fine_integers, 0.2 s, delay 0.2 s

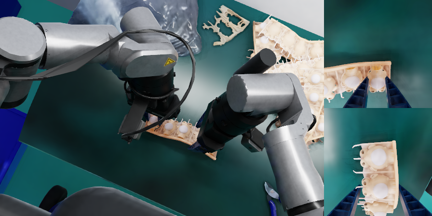R 293 -45 46, -32 25 -91, -95 -6 32, 56. L 292 57 35, -37 -18 -91, -2 98 -18, 23. Camera 169 -17 1073, 15 7 -99, 41 -91 0
29303,-4472,4580,21639,-21185,-6471,5626,29220,5703,3508,-234,-27544,2612,2317

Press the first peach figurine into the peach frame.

29422,-4295,4476,21699,-21231,-6442,1549,28898,5464,2567,-269,-27545,2621,0
